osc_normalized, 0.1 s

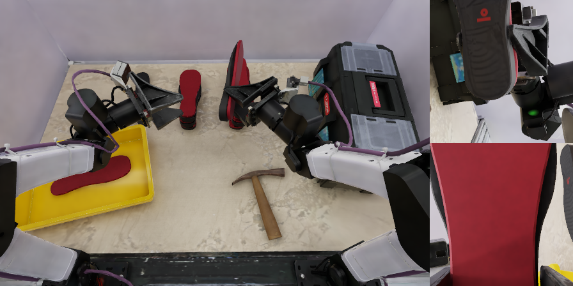R 404 -55 216, 81 59 -5, 8 -19 -98, 56. L 367 82 229, 53 -85 2, -24 -13 96, 89. Camera 0 -7 694, 49 -1 -87, -1 -100 0

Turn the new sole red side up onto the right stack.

[0.036, -0.013, -0.012, -0.116, 0.024, 0.010, 0.63, -0.024, 0.062, -0.022, 0.093, -0.042, 0.048, -0.99]
